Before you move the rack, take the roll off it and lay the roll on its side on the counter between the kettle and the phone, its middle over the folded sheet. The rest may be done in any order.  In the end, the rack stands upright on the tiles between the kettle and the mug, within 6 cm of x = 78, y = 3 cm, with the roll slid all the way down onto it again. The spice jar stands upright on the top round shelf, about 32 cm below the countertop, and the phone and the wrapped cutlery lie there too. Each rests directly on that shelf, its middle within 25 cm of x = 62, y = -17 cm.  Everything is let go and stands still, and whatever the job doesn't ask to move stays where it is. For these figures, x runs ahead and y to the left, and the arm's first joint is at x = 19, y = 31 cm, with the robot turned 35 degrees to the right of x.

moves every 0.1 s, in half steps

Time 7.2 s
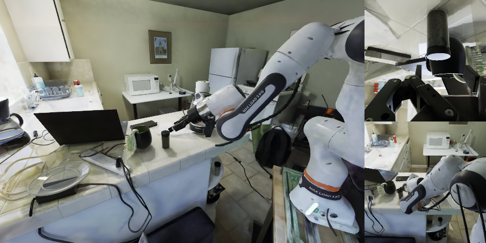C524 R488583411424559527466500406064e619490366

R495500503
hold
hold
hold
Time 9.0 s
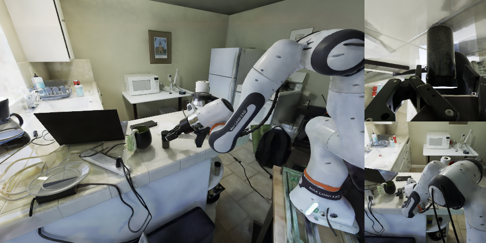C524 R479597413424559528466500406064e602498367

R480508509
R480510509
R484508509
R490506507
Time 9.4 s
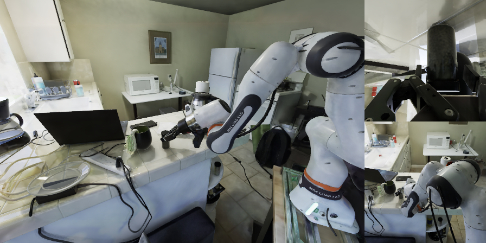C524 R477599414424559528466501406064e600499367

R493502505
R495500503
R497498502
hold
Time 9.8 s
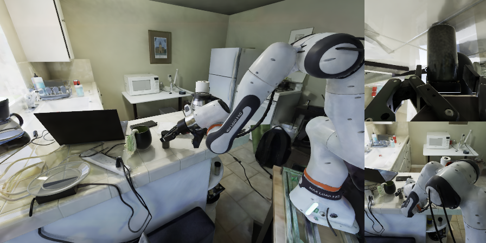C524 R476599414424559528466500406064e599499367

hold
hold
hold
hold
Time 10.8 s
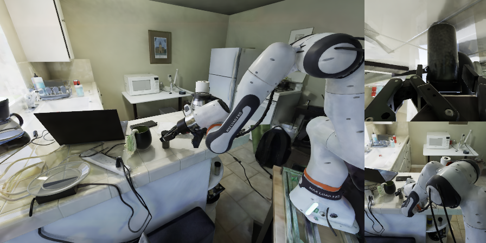C524 R476599415424559527466500406057e599499368

R501500502500500500460
R501500502500500500460
R502500499499500498460
R502500499499500498460
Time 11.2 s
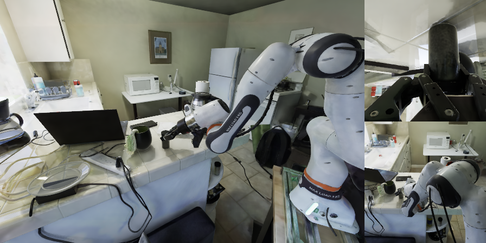C524 R476599415424559527467500406044e600499368

R502500499499500498460
hold
R500466500
R500432500
R500394507
R505366514
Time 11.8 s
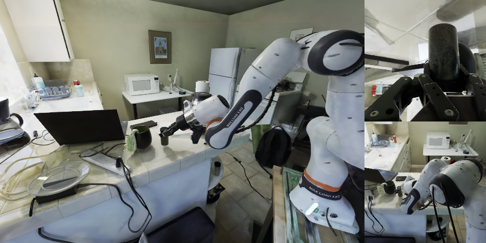C524 R475591415423558527466499406044e604497368

R511352539500502493490
R518350561499502488490
R522354583500502486490
R521360593500500486490
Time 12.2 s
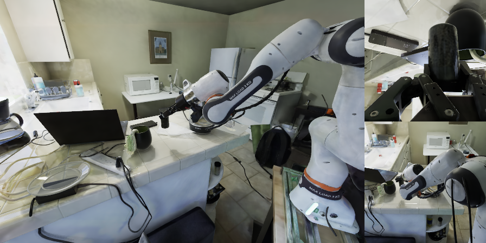C524 R476570425427562529463499407044e616491370

R520366594500500486490
R518374588498498487490
R525384588496500488490
R534390589495500489490
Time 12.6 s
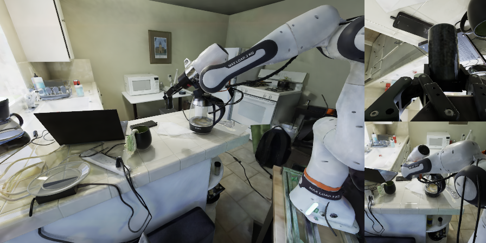C524 R480551441431566530461501408044e623489371

R548398591496500491490
R560404595495500493490
R562422581497498495490
R562438567495496496490
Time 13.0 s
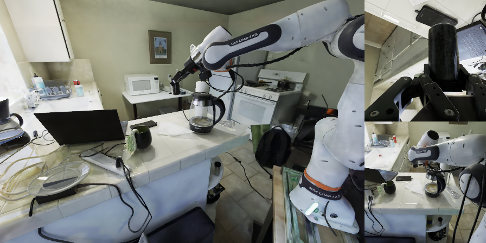C524 R490537458435569532458502409044e627488372

R557450553496496498490
R539464531496496498490
R541468530496496501490
R545468532496494501490
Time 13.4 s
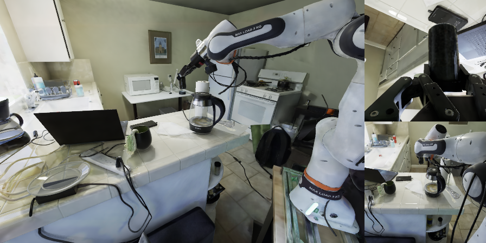C524 R497532466436569533456502410044e630488372

R556466541496494501490
R548470533496494501490
R550468533496496501490
R550466533496496501490
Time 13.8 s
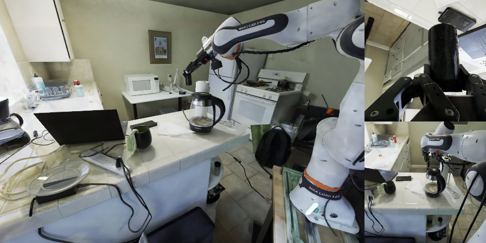C524 R506528475437570533455502411044e633488372

R554464538496494501490
R545468529497494502490
R546466531497494502490
R548466533497494502490
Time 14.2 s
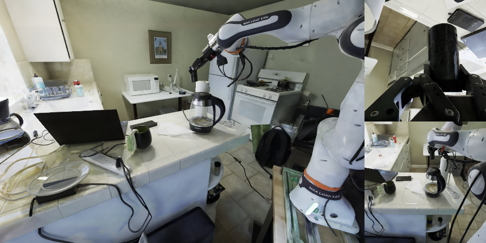C524 R515524482438570534453502411044e635487373

R552464539495494503490
R542468532495494503490
R543468533497494502490
R544466535497494502490
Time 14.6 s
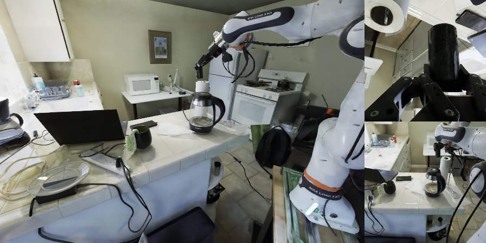C524 R524520490438571534452501412044e636487374

R549464541497494502490
R539468534498494504490
R539472538498494504490
R542478542498492504490
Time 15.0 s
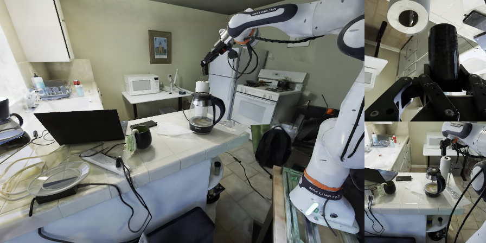C524 R534516497439571535451500413044e637487375

R547480550495492503490
R536482543497492502490
R537492545498492504490
R537502545498490504490
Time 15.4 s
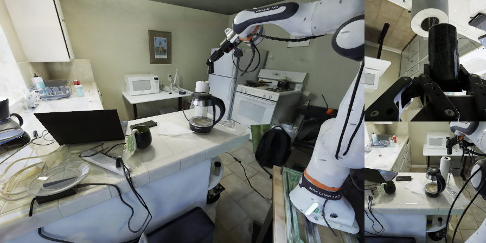C524 R543515504438571534451499413044e637488377

R545510549498490504490
R534508542498490504490
R533518540498490504490
R533528536498488504490
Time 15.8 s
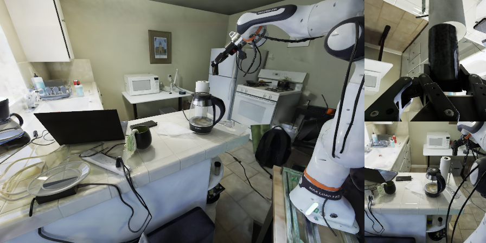C524 R552519511438572532452497413044e636488379

R537538538498486504490
R528530532498488504490
R527538528499486506490
R522546524499484506490
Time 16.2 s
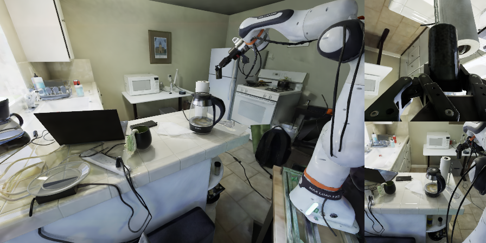C524 R560526516437572529454496411044e635489382

R526558523499484506490
R520550518499486506490
R520556515499486506490
R518560512499486508490
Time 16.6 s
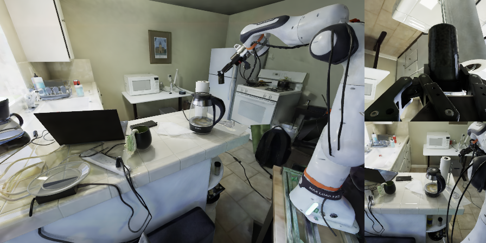C524 R566535520437573526457495410044e633491386

R523566511499484508490
R519554509499486508490
R519556509500486507490
R519560509500484507490
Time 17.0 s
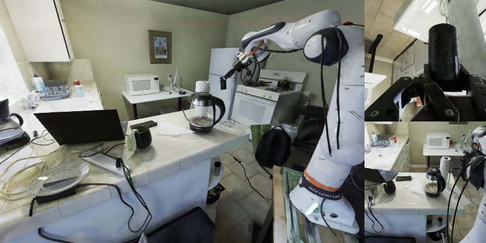C524 R572546522435573522461493408044e632492389

R521568509501482509490
R516554508501486509490
R519558509501486509490
R517560507501484509490
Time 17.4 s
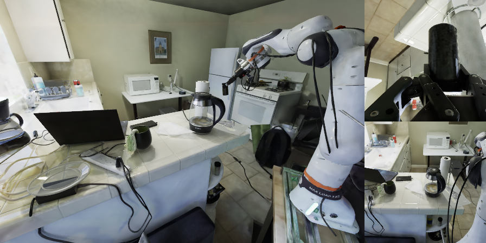C524 R578557524434573518465492407044e631494394

R519566506501482509490
R513554505503484508490
R515556507503484508490
R513560505503482508490
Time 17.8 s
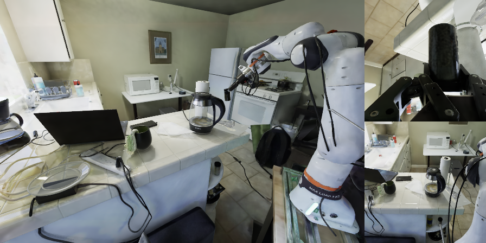C524 R583568525434574513471491405044e629496398

R516566506503480508490
R509554506504484509490
R507556507506482508490
R506558505507480507490
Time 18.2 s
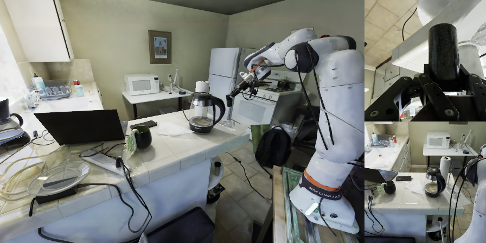C524 R589580526433574509477491403044e629500404

R508566504507478507490
R503552505506482508490
R500556503507480510490
R497560502507478510490
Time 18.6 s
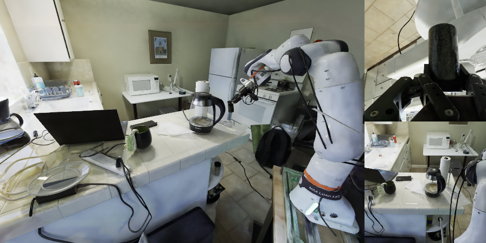C524 R593591525433575504485492402044e628503408

R496566501508476511490
R492552503507480510490
R488556501508478511490
R483560497506476513490
